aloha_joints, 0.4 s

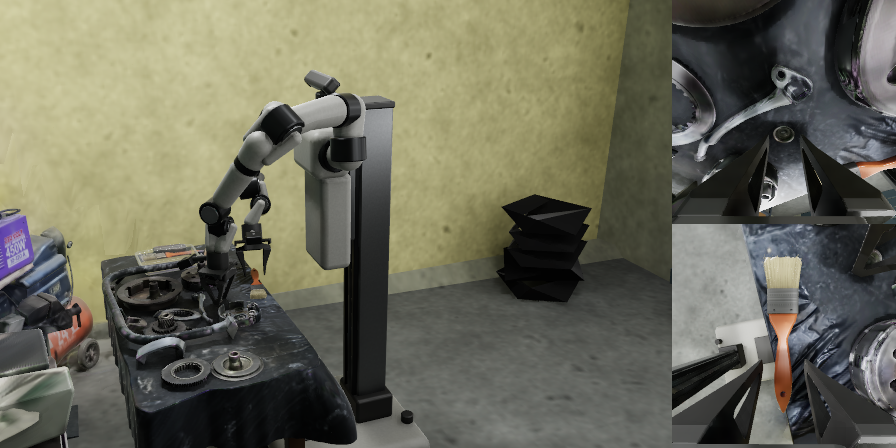R joints -24 37 -70 -142 31 79 5, 267 57 23, 7 41 -91, 98 -18 -1, 50. L joints -94 28 -120 -88 109 37 4, 390 170 16, 1 0 -100, -61 -79 -1, 38. Torso joints 537. Base. Camera 685 1802 816, -33 -88 -34, -93 35 0
[-1.638, 0.486, -2.100, -1.543, 1.898, 0.643, 0.073, 0.42, -0.413, 0.642, -1.219, -2.470, 0.546, 1.381, 0.089, 0.55, 0.537, 0.000, 0.000, 0.000]

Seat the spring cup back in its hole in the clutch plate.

[-1.615, 0.505, -2.070, -1.543, 1.876, 0.659, 0.092, 0.41, -0.413, 0.642, -1.219, -2.471, 0.546, 1.381, 0.089, 0.56, 0.537, 0.000, 0.000, 0.000]
